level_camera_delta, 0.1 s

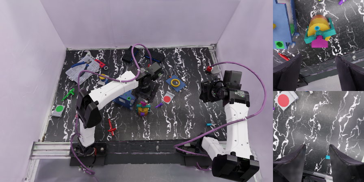R 343 757 408, -17 77 62, 97 0 26, 42. L 27 786 406, 11 97 23, 91 -1 -42, 59. Camera 962, -1 87 50, 100 1 0

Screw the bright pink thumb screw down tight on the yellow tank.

R500500500500500500501 L502501499500500500501
